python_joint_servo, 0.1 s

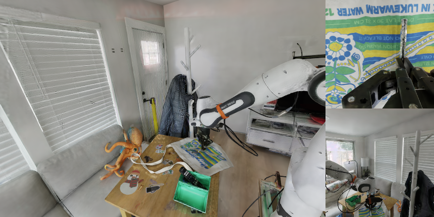R joints -8 -11 -10 -140 -1 128 -77, 429 -137 38, -2 3 -100, -86 51 3, 7. Camera 242 572 604, 52 -78 -35, -85 -53 -9
arm.servo_j([-0.146, -0.201, -0.172, -2.451, -0.010, 2.231, -1.342])
arm.gripper.move(0.007)

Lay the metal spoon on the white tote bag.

arm.servo_j([-0.151, -0.188, -0.170, -2.465, -0.037, 2.281, -1.337])
arm.gripper.move(0.000)
